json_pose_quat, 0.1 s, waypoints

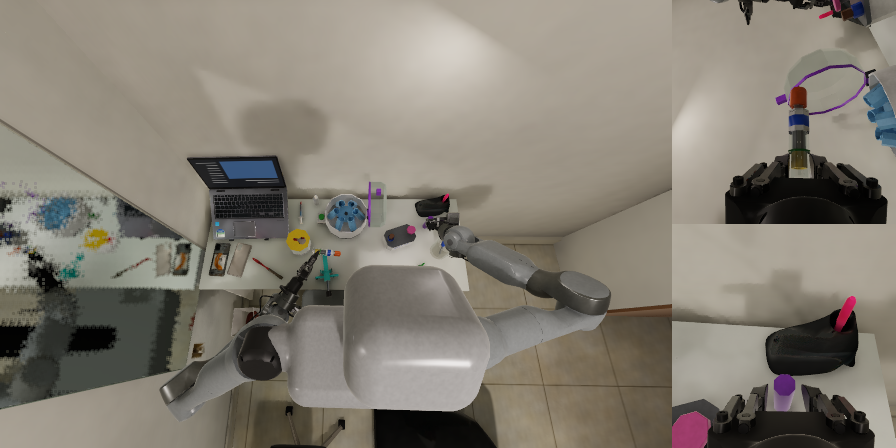R 511 -349 107, 57 3 -82, 7 -100 1, 40. L 320 138 226, 81 -55 18, 32 16 -93, 24. Camera 29 41 1296, 36 2 -93, 2 -100 -2
{"right": {"position": [0.511, -0.349, 0.107], "rotation": [0.006, -0.954, -0.033, -0.299], "gripper": 0.040}, "left": {"position": [0.320, 0.138, 0.226], "rotation": [0.463, -0.206, 0.607, -0.613], "gripper": 0.024}}

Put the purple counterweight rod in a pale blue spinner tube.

{"right": {"position": [0.517, -0.347, 0.097], "rotation": [0.008, -0.953, -0.034, -0.302], "gripper": 0.000}, "left": {"position": [0.359, 0.149, 0.236], "rotation": [0.470, -0.149, 0.654, -0.574], "gripper": 0.000}}
